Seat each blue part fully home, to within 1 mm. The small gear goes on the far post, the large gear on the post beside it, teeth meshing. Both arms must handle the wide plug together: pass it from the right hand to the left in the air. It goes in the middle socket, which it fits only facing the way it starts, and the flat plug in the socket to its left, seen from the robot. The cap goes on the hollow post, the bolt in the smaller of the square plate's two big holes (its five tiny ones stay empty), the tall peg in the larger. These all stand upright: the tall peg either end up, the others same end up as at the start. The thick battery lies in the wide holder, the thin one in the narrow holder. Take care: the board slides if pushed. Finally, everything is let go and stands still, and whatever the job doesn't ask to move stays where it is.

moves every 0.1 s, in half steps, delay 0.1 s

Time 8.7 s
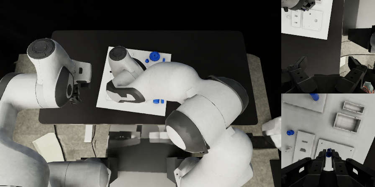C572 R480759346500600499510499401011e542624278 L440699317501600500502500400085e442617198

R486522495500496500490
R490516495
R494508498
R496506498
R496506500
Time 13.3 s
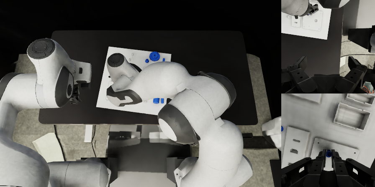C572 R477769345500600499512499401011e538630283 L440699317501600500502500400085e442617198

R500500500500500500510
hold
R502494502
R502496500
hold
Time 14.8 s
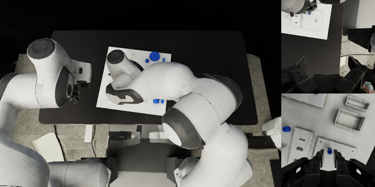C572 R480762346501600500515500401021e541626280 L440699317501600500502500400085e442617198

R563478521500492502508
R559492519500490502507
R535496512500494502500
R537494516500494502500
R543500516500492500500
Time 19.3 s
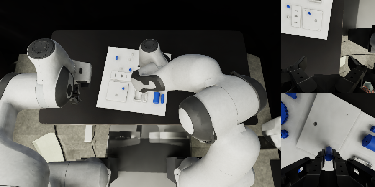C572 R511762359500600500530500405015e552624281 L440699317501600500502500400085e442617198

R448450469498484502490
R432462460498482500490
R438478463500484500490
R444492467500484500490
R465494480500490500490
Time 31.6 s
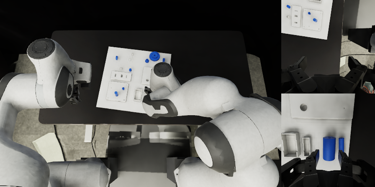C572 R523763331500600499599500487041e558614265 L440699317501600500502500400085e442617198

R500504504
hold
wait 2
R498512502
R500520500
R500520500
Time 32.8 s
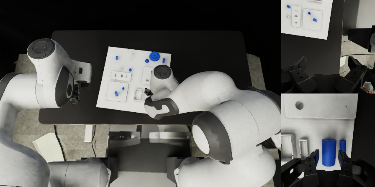C572 R523769331500600500599500487041e558617271 L440699317501600500502500400085e442617198

R500508500
R500506502
R500504500500500502460
R498502502500500502460
R500500500500500500462
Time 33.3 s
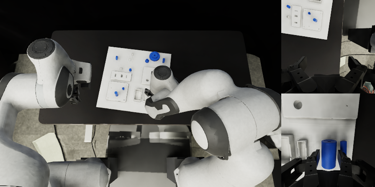C572 R523770332500600500599500487034e558618273 L440699317501600500502500400085e442617198

R498500500500500500469
R500500500500500500469
R500500500500500500469
hold
R492482502
R486462503
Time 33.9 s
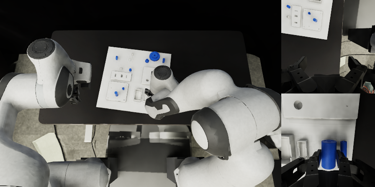C572 R523770332500600500599500487031e558617272 L440699317501600500502500400085e442617198

R462452506
R446460507
R448478507
R451488509
R451494511
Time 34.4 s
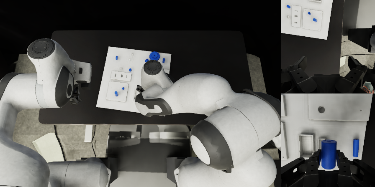C572 R512761334500600500599500487031e556615267 L440699317501600500502500400085e442617198

R445496509
R464498506
R478502507
R478508505
R476508505
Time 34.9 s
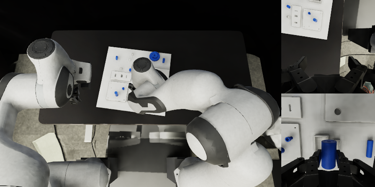C572 R502761335500600500599500487031e554617270 L440699317501600500502500400085e442617198

R482506505
R488502505
R488504503
R494508502
R500514502
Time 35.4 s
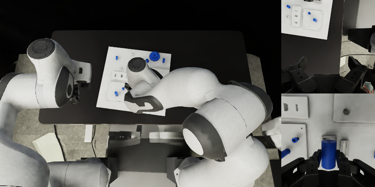C572 R498762336500600500599500487031e552619273 L440699317501600500502500400085e442617198

R502514502
R498506502
hold
hold
hold
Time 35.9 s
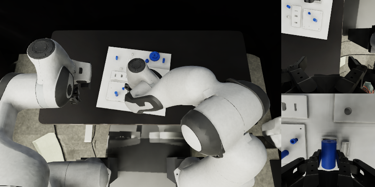C572 R498764336500600500599500487031e552620275 L440699317501600500502500400085e442617198

hold
R500500500
R500502500500502500490
R500504500
R500506500
R500508502
R498508502
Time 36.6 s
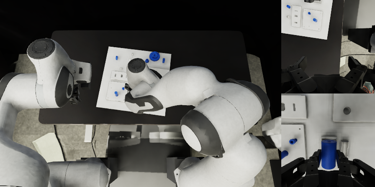C572 R498765336500600500599500486031e551620275 L440699317501600500502500400085e442617198

R498512502
R496514502
R498518502
R498516502
R498514502
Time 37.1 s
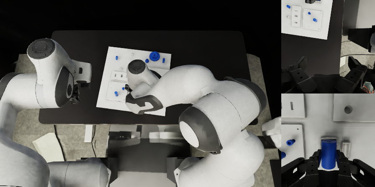C572 R498768336500600499599500486031e551621277 L440699317501600500502500400085e442617198

R496514502
R498510502
R498506502
hold
hold
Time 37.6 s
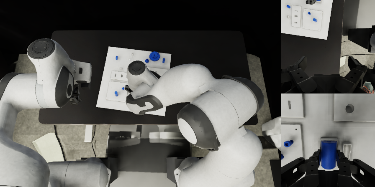C572 R498770336500600500599500486031e550623279 L440699317501600500502500400085e442617198

hold
R500500502500502500514
R500498502500500500511
R500498502500500500511
R500500500500500500506
hold
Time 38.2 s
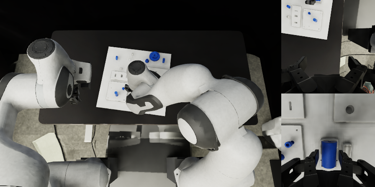C572 R498769337500600500599500486042e550622278 L440699317501600500502500400085e442617198

hold
R500478498
R500458500
R530454494500498500493
R559470487498496500493
R553492487498498502494
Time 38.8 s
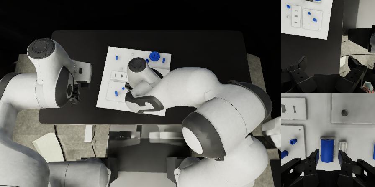C572 R501762336500600500599500487038e552619273 L440699317501600500502500400085e442617198

R545498490500498502491
R549498487502496502491
R567498486502496500493
R569502488502496500500
R555506489500496500500
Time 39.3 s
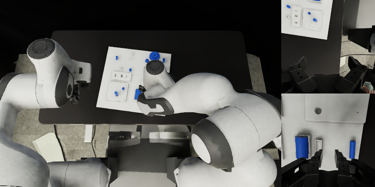C572 R517762333500600500599500490027e557615267 L440699317501600500502500400085e442617198

R549506491
R540504492500498502500
R526506493
R520512495500498500500
R518512497
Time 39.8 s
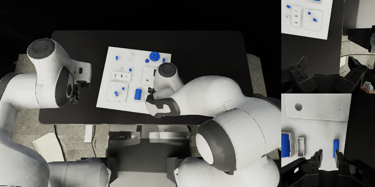C572 R527764331500600500600500492027e559614265 L440699317501600500502500400085e442617198

R514512499
R512510499500498502500
R512510499
R512508499
R504508500
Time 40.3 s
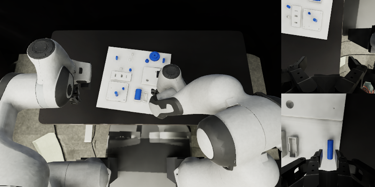C572 R531767331500600500600500493027e560615267 L440699317501600500502500400085e442617198

R500510500
R500508500
hold
hold
hold
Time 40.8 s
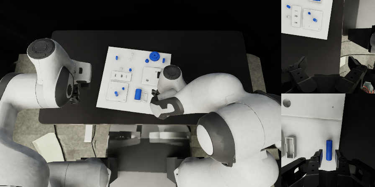C572 R531768331499600500600501493027e561615269 L440699317501600500502500400085e442617198

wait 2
R500506500
R500512500
R500518500
R500518502
R500514504
R500510502
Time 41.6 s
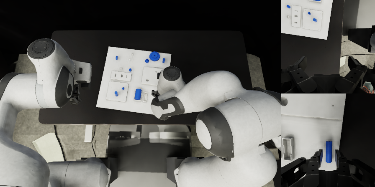C572 R532771331499600500600501493027e561617271 L440699317501600500502500400085e442617198

R500508500
R500506500502500500473
R500504500502500500473
R500504500500500500476
R500502500500500500485
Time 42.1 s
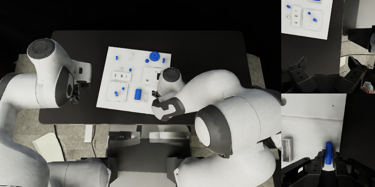C572 R532772331500600501600500493014e560617272 L440699317501600500502500400085e442617198

R500502500500500500487
R500502500500500500487
R492486502500500500487
R484468501
R460458504500504500490
R444460505
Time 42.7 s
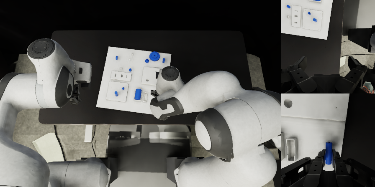C572 R529769331499600501600501492014e560616271 L440699317501600500502500400085e442617198

R454480503498504500490
R458490504
R460496506500504500490
R448496505
R466496502500502498490
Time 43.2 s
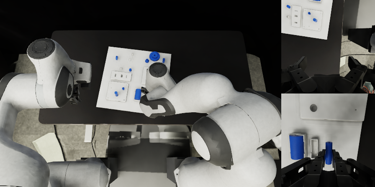C572 R516764333499600500599501489014e557616269 L440699317501600500502500400085e442617198

R480500505500504498490
R482504503
R478506503
R482504503
R488502503
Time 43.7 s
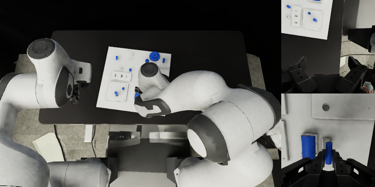C572 R510765333500600500599500487014e555617271 L440699317501600500502500400085e442617198

R490502501500502500490
R496506502
R500510502
R500512500
R498506500
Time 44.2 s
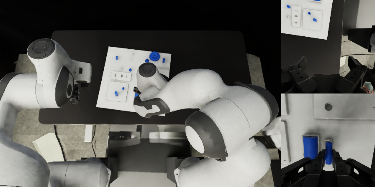C572 R508767333500600500599500487014e554618273 L440699317501600500502500400085e442617198

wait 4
R500498502
R500500502
R500504500
R500506500
R500508500
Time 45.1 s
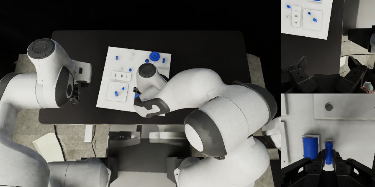C572 R508768333500600500599500487014e554619274 L440699317501600500502500400085e442617198

R500508502
R498508502
R498508502
R498510500
R500510500
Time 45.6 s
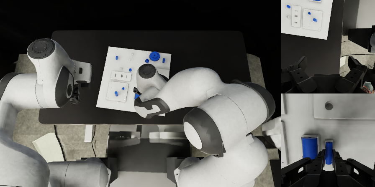C572 R508770333500600500599500487014e553620275 L440699317501600500502500400085e442617198

R498508502
R498504502
hold
hold
hold
R500500500500500500514
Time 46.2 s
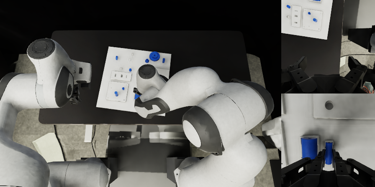C572 R508771333500600500599500487014e553620276 L440699317501600500502500400085e442617198

R500498500500500500510
R500498500500500500510
hold
hold
hold
